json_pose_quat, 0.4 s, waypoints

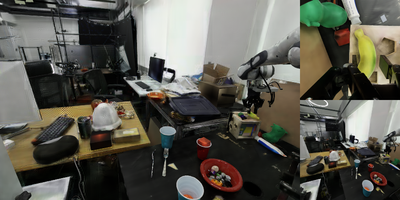R 461 -541 173, -19 15 -97, 63 78 0, 42. Camera 237 577 592, 71 -61 -35, -65 -76 1
{"arm": {"position": [0.461, -0.541, 0.173], "rotation": [0.114, -0.329, -0.937, -0.040], "gripper": 0.042}}

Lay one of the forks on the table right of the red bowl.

{"arm": {"position": [0.488, -0.443, 0.239], "rotation": [0.101, -0.339, -0.935, -0.036]}}
